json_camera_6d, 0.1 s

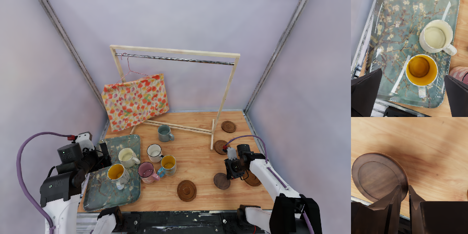R 299 333 774, -25 49 84, 93 -11 35, 11. L -351 196 626, -20 -11 97, 96 -23 17, 90. Camera 873, -3 -66 -75
{"right": {"position": [0.299, 0.333, 0.774], "rotation": [-0.257, -0.867, 0.427, 0.932, -0.106, 0.346], "gripper": 0.011}, "left": {"position": [-0.351, 0.196, 0.626], "rotation": [-0.208, -0.967, -0.150, 0.958, -0.233, 0.168], "gripper": 0.090}}

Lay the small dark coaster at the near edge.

{"right": {"position": [0.278, 0.340, 0.767], "rotation": [-0.324, -0.883, 0.339, 0.889, -0.162, 0.428], "gripper": 0.000}, "left": {"position": [-0.350, 0.196, 0.626], "rotation": [-0.208, -0.967, -0.149, 0.958, -0.232, 0.168], "gripper": 0.090}}
